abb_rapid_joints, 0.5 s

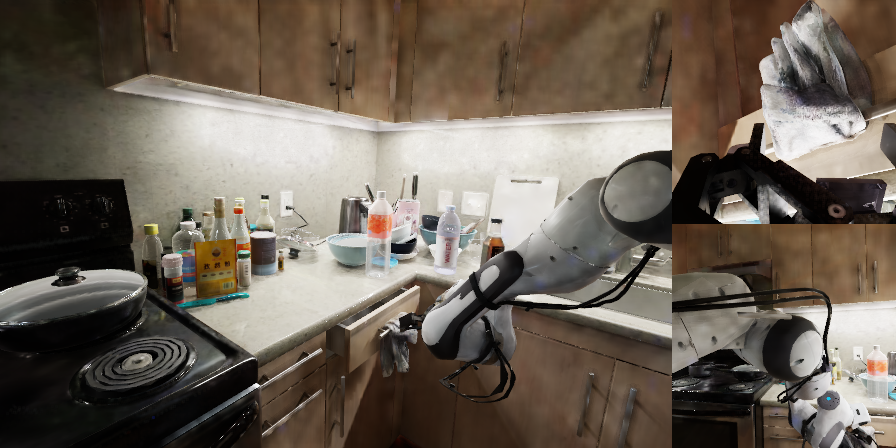R joints -31 67 13 -88 4 201 -4, 770 -303 -62, 71 -22 -67, 42 89 16, 87. Camera 262 419 396, 76 -63 -18, -63 -77 3
MoveAbsJ [-31.2,66.6,13.1,-87.6,3.8,200.7,-4.3], vmax, fine, tool0;
g_MoveTo 87.1;

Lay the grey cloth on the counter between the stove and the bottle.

MoveAbsJ [-27.3,65.9,7.6,-88.9,1.5,202.6,-8.5], vmax, fine, tool0;
g_MoveTo 87.5;
